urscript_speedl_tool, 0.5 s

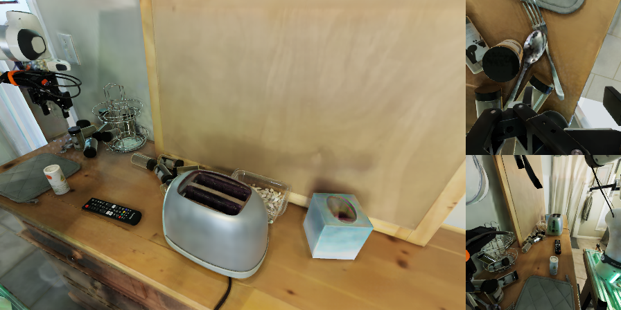R -676 416 828, -6 100 0, -99 -6 10, 74. Camera 548, 3 57 82, 100 -5 0

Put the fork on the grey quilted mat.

speedl(in_tool([-0.004, -0.007, 0.032, 0.04, -0.08, -0.10]), a=5)
rq_move(37)
